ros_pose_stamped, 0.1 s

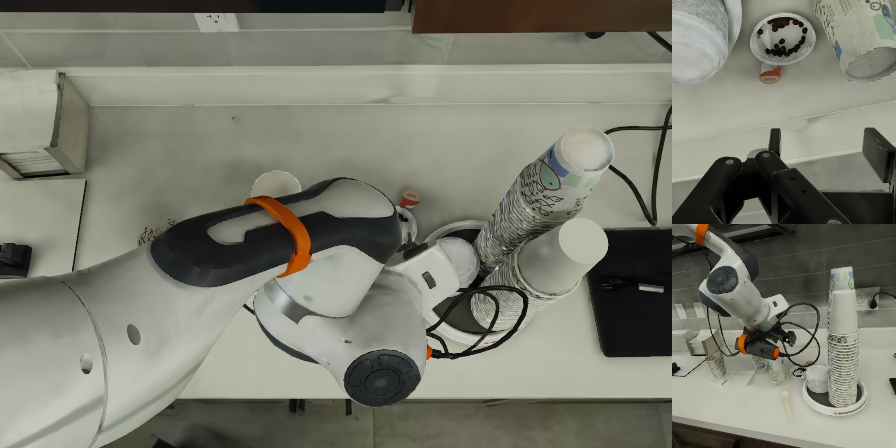R 607 -124 203, 65 20 -73, -20 98 9, 60. Camera 331 -176 953, 32 16 -93, 42 -91 -1
pose: {position: {x: 0.6070, y: -0.1239, z: 0.2030}, orientation: {x: -0.078, y: 0.927, z: 0.076, w: 0.358}}
gripper: {position: 0.0597}

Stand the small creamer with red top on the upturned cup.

pose: {position: {x: 0.6591, y: -0.1423, z: 0.1840}, orientation: {x: -0.038, y: 0.954, z: 0.040, w: 0.295}}
gripper: {position: 0.0602}
